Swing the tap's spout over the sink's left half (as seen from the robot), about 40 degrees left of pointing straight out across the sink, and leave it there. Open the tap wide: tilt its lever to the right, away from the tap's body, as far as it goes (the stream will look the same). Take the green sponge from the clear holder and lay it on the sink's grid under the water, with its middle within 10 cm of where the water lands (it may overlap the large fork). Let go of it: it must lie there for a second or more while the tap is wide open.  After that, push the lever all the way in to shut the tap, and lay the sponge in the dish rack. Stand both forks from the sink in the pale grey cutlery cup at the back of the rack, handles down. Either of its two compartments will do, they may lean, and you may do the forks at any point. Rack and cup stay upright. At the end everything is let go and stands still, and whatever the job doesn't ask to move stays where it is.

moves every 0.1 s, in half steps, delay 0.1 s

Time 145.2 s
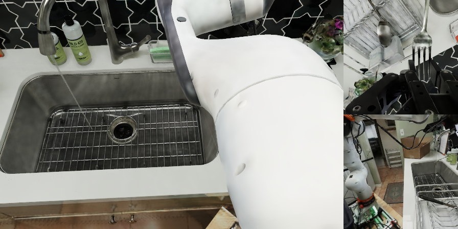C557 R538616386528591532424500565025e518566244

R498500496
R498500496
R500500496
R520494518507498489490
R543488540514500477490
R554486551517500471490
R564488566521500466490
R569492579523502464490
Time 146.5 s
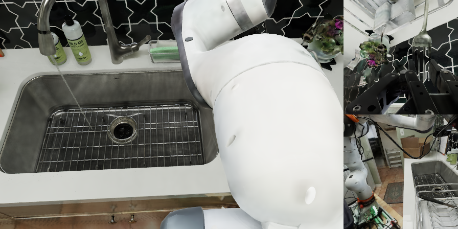C557 R554611400550573546425510566025e518568250

R568486587525500464490
R561486582523500466490
R565494584525500464490
R563500584525498464490
R559508580523498466490
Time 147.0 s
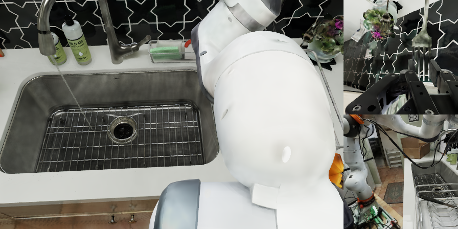C557 R566609410564555553429517568025e517570257

R550518571521496472490
R539522562516496477490
R529522553514494481490
R522518544512494483490
R516516540511494485490
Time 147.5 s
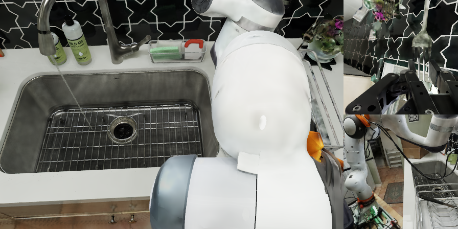C557 R575611418572539557433521571025e517574265

R513516535509494487490
R509516535509494489490
R509518533507494491490
R507518533507492491490
R503516530507492491490
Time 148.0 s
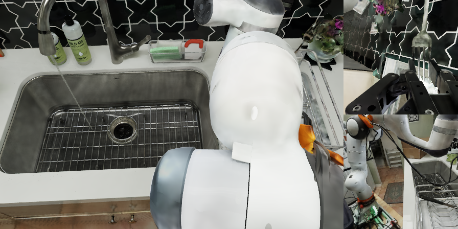C557 R578613420575532558434522572025e516576268

R499514528505492492490
R496512526503492494490
R494510524502492496490
R492510521502492496490
R492510521502492498490
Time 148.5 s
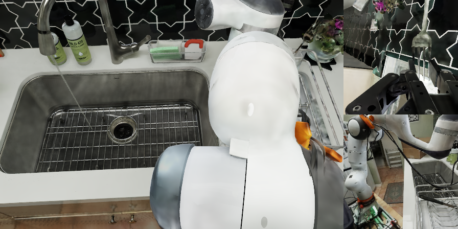C557 R579613422575529559434522572025e516577269

R496512518
R499508512
R501504508
hold
hold
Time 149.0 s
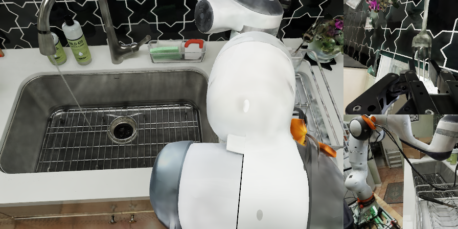C557 R578615424574529561433522570025e516578271

R502498498
hold
hold
hold
hold
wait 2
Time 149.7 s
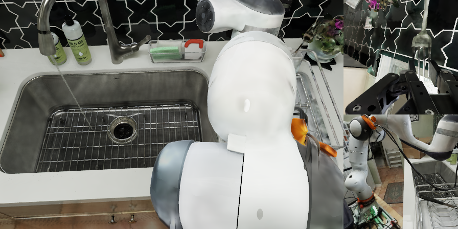C557 R579615424573529562432522570025e516578271

hold
hold
R501516494
R503532492
R503552488
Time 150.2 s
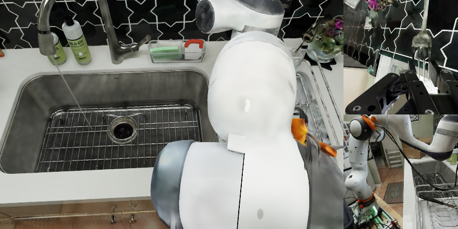C557 R579615424573528562432522570025e516578271

R501570486
R501580484
R502578482
R500570482
R499548486
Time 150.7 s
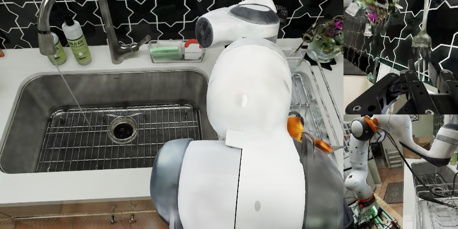C557 R579626423574528562432522570025e516579272

R499538486
R499532488
R499530488
R499530488
R499530490
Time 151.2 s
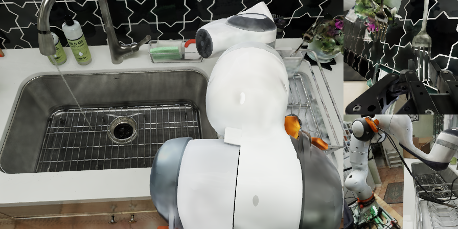C557 R579632421573528562432522570025e516579273

R499528490
R499528490
R499524490
R499518490
R499512492
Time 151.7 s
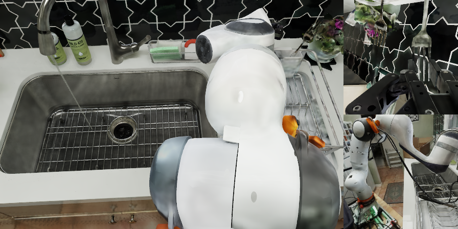C557 R580637421573529562432522570025e516580274

R499508492
R499506492
R497506492
R497506494
R496504496
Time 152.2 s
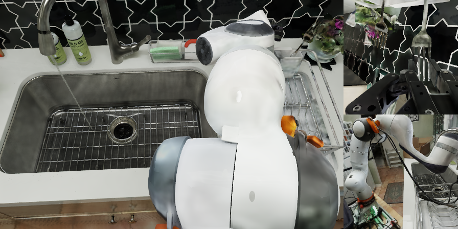C557 R580637420573529562432522570025e515580274

hold
hold
hold
hold
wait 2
R500500500500500500524
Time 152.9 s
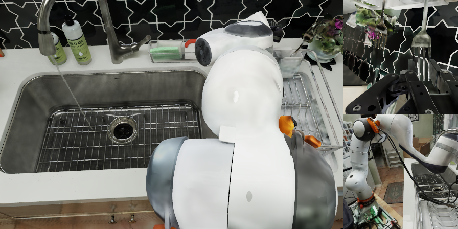C557 R579638420573529562432522570025e515580273

R500500500500500500524
R500500500500500500524
R500500500500500500517
R500500500500500500508
hold
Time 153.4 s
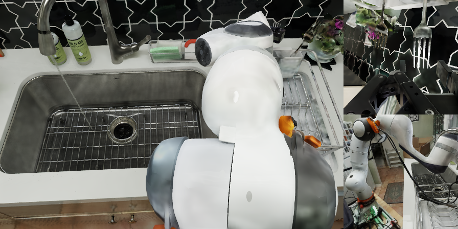C557 R579638420573529562432522570049e515580273

hold
hold
hold
hold
hold
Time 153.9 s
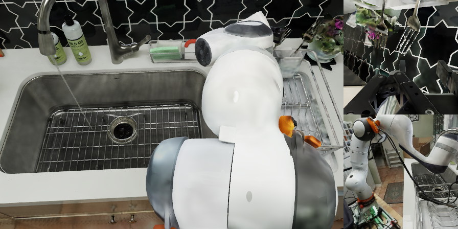C557 R579638420573529562432522570049e514579273

hold
R479486484
R459472466
R440458450
R450460449
R438470450499508508500
R428480455497512516500
R421490459494514522500
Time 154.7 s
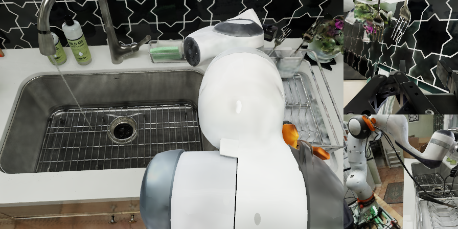C557 R570632416572529563432519571049e513576267

R412504472493516530500
R411514482493518535500
R433516486491516531500
R432516496493516532495
R429516504493518535495
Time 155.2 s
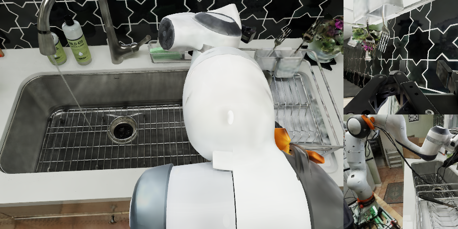C557 R554633414570543557435505576048e511574264

R443512505493516530500
R433514512493516532500
R426520517493518533500
R440522517491516527500
R432524520491516529500
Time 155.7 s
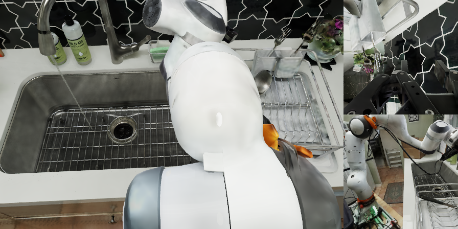C557 R539635414563559551443490582043e509575265

R426528523493516535500
R440524521491514529500
R434524522491514531500
R428526524493516535500
R440524521493514532500
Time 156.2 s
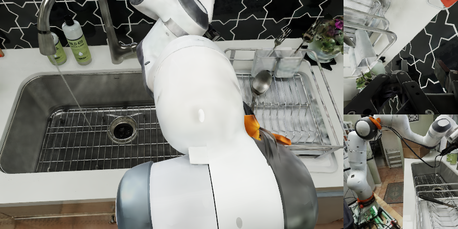C557 R528638416555570546453481586043e507577268

R432526524493514533494
R424530523493516537494
R434528522493514533500
R426530523493514535500
R419532525494516540500
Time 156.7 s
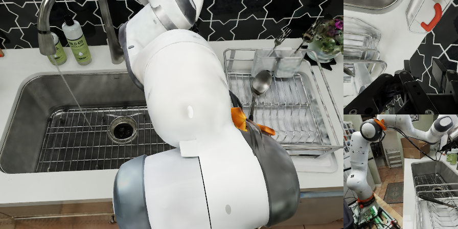C557 R515641418543580542464473589037e505580273

R432530522493516535500
R430540524494518540500
R425552527494520544500
R444546523495514536500
R451556526493514535500
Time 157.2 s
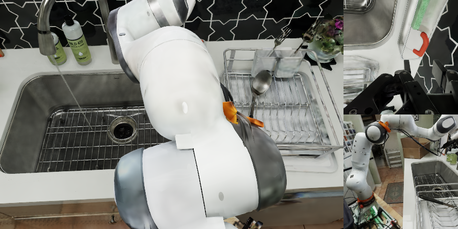C557 R503646421527588538479467592037e504584277

R457560526495514536500
R459562528495514536500
R463558529497512534500
R467552529497510530500
R472544526498510526500
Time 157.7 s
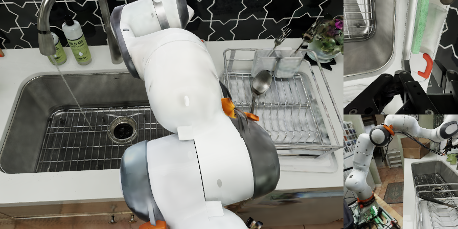C557 R497655424515593535492466594037e505588282

R474536524500508522500
R474530522500506520500
R474528520500506520500
R476528518498504520500
R478528516498504520500
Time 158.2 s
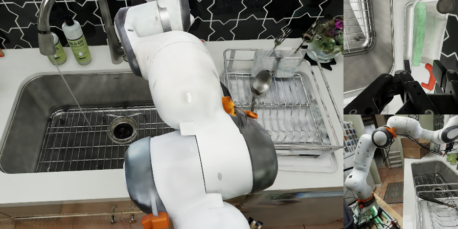C557 R495660426508593535498465594037e506590284

R480524516498504518500
R483520514499502514500
R483514514499502512500
R483510512499502510500
R483510512499502510500
